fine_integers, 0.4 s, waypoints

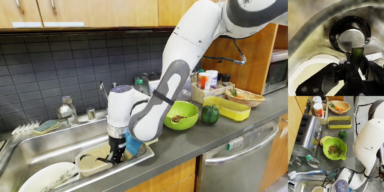R 496 481 -71, 15 13 -98, -66 75 0, 19. Camera -4 573 403, 85 -41 -34, -45 -89 -6
49615,48110,-7093,-10461,27597,1074,1888

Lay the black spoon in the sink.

49716,48380,-7455,-10383,27568,1108,0
